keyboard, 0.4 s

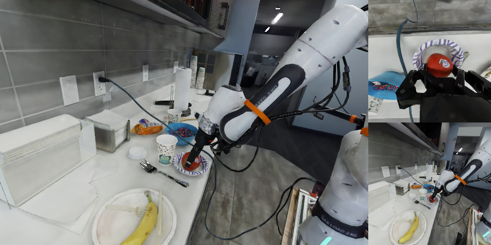R 78 443 615, -27 96 10, -37 0 -93, 77. Camera 484, 5 40 91, 99 -11 0

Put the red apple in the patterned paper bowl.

> d1 x27
